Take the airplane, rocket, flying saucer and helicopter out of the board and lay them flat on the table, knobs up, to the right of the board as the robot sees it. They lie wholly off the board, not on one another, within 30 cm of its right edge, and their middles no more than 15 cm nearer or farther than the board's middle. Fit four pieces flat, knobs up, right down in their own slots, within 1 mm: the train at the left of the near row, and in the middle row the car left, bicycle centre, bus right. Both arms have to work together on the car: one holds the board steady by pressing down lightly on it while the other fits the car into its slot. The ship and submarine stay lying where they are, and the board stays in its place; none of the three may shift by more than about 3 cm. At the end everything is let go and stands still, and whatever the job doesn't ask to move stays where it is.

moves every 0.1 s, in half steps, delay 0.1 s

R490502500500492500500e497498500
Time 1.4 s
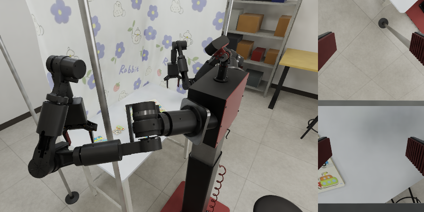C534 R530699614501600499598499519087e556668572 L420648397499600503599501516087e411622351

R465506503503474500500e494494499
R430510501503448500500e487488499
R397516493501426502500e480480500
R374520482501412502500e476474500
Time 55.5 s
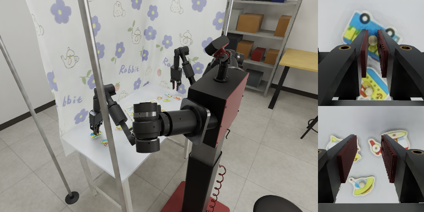C534 R538711632503598518581508442031e576679579 L394719493476596516546497589011e470670434

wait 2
L503496508501504502490e500500500
L516486533502516503490e498498501
L537476565505532504490e497496502
L559466593506546505490e495494503
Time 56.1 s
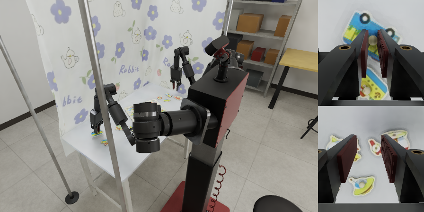C534 R538711632503598518581508442031e576679579 L397718497476595518553497585011e470670434

L586460610506558508490e495492503
L616458621506570508490e495492503
L647462619504580509490e496490505
L672470606503584510490e499490506
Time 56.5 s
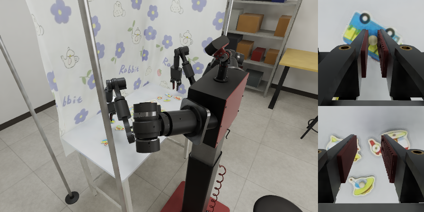C534 R538711632503598518581508442031e576679579 L417709520483593533585498552011e469669435

L695484587500588510490e499490506
L712500559496590508490e500490507
L717514529493588507490e503490508
L712526501492584506490e505490507
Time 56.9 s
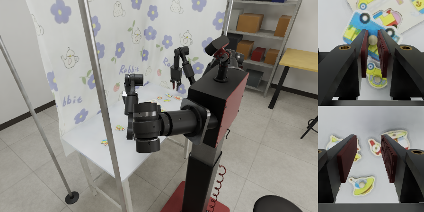C534 R538711632503598518581508442031e576679579 L458707536500593537599505489011e469666436

L698538474490580503490e505492507
L675544456487572502490e505492507
L648544446487560502490e506492505
L617538443488550501490e505496504
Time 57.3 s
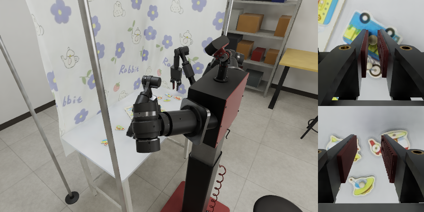C534 R538711632503598518581508442031e576679579 L497715530516595526578504438011e470665437

L584530452493536500490e503498500
L547518469496520501490e502500499
L518508487497508500490e501500502
L503502498
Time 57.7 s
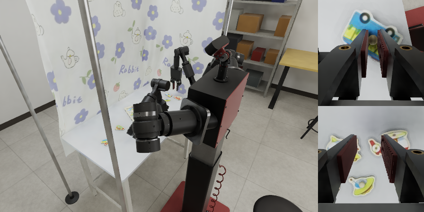C534 R538711632503598518581508442031e576679579 L513720522520596517562500421011e471664438

hold
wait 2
L500514500e502506496
L498544501e505514487
L497552500e506516484
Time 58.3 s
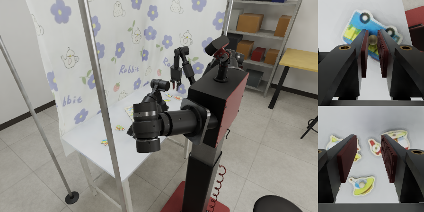C534 R538711632503598518581508442031e576679579 L513722522521596517561500421011e471665437

L498530497e503510490
L499508498
hold
hold
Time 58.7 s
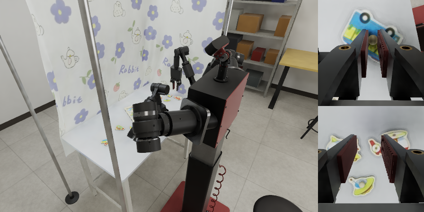C534 R538711632503598518581508442031e576679579 L513727522521596516562500421011e471667435

hold
L500500500500498500522
L500500500500498500522
L500500500501500502520
L500500500500500500506
hold
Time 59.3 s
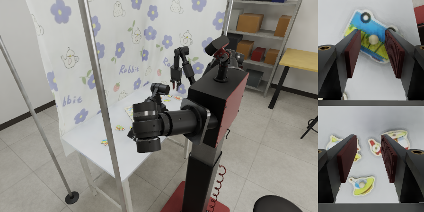C534 R538711632503598518581508442031e576679579 L512727522520596517562500421031e471667435

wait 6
L501486504e499496506
L502462513504500502500e497488512
L502456516506500501500e494486512
L501476509e496494505
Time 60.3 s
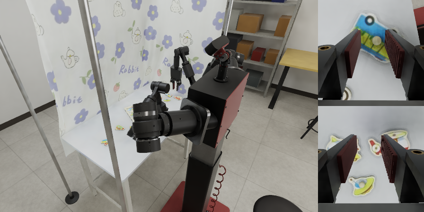C534 R538711632503598518581508442031e576679579 L512723523520596518562502422031e471665437

L501494502
hold
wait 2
L487496502500498500500e498502497
L454486504501488502500e497506492
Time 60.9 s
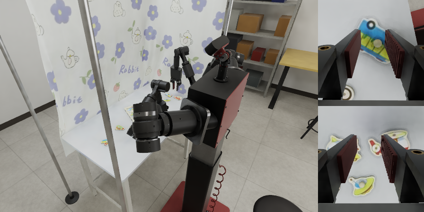C534 R538711632503598518581508442031e576679579 L512721524520596519562502422031e471665437

L410476501501474504500e498514487
L368470491500460507500e497518482
L335472473497448507500e498522477
L314478446492438506500e500526476
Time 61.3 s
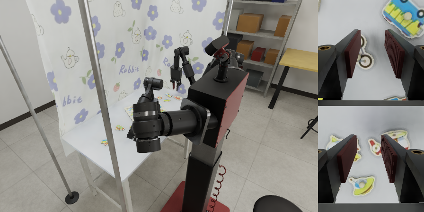C534 R538711632503598518581508442031e576679579 L491716523512597522578505437031e471668435

L307488412488430504500e501526474
L317498378484426502500e503528470
L341510353482426498500e506528471
L375518346479430495500e506524474
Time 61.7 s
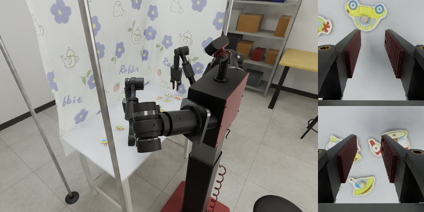C534 R538711632503598518581508442031e576679579 L453714503499599515598503483031e471673430

L412520354480438492500e506520478
L445516382484452494500e506514484
L472510427490472497500e505510489
L492504471496490498500e502504496
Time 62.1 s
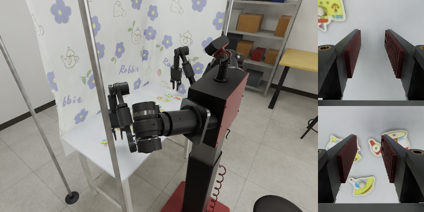C534 R538711632503598518581508442031e576679579 L436717477500600502597500523031e472676425

L498502494
hold
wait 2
R494504492500496500500e499502496
R475512469497486500500e497504485
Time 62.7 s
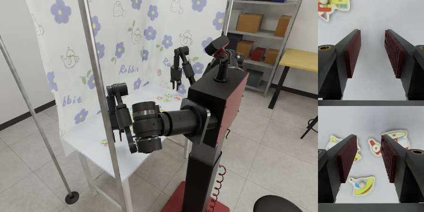C534 R538711632503598518581508442031e575679578 L435718475500600501597500525031e472677425

R453522435495470496500e493504473
R434528402491454494500e490506463
R423532368490444493500e486506453
R419534339490434493500e488506445
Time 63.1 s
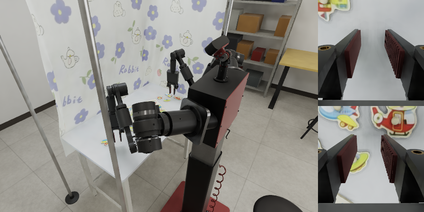C534 R528716617503599515593503464031e574680573 L435718475500600501597500525031e472677425

R422532315488426494500e488506439
R431528298488422494500e487502438
R447520289488420494500e489500437
R464512289489420495500e492498437
